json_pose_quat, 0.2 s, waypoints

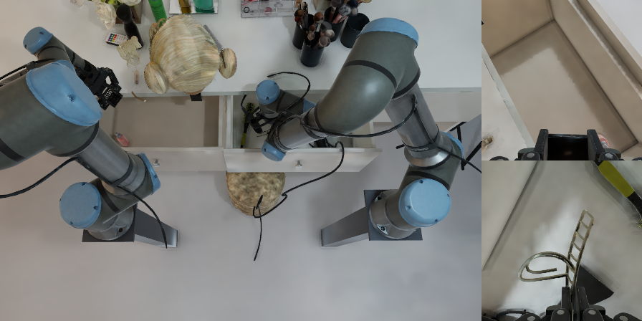R 374 -100 -155, 2 -13 -99, 84 53 -5, 8. L 391 458 58, -11 -36 -93, -85 52 -10, 39. Camera -160 16 1117, 30 1 -95, 0 -100 -1
{"right": {"position": [0.374, -0.100, -0.155], "rotation": [0.042, 0.480, 0.875, -0.051], "gripper": 0.008}, "left": {"position": [0.391, 0.458, 0.058], "rotation": [0.137, 0.472, -0.861, 0.133], "gripper": 0.039}}

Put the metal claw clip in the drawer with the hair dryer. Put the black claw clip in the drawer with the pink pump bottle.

{"right": {"position": [0.378, -0.102, -0.211], "rotation": [0.059, 0.437, 0.894, -0.081], "gripper": 0.000}, "left": {"position": [0.355, 0.464, 0.018], "rotation": [0.107, 0.528, -0.834, 0.117], "gripper": 0.000}}
